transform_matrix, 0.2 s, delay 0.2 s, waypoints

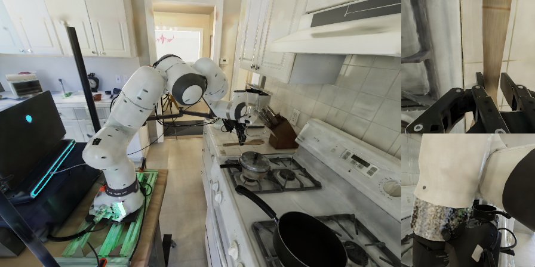R 594 383 77, 19 8 -98, -10 99 6, 27. Camera 306 -519 614, 2 88 -47, 100 -1 3
matrix: -0.978 -0.100 0.186 0.594 -0.086 0.993 0.079 0.383 -0.192 0.061 -0.979 0.077; gripper: 0.027

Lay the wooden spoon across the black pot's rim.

matrix: -0.982 -0.126 0.143 0.580 -0.117 0.991 0.070 0.375 -0.150 0.052 -0.987 0.088; gripper: 0.000
